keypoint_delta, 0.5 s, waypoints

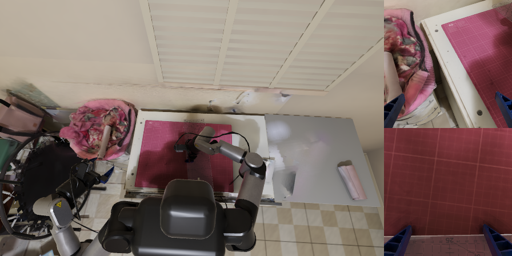R -21 1166 325, -38 93 -3, -9 0 100, 81. L -436 948 211, 35 59 73, 91 -1 -42, 102. Camera 1178, 1 92 40, 100 -1 0

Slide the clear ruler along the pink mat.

R526504489499499504501499495
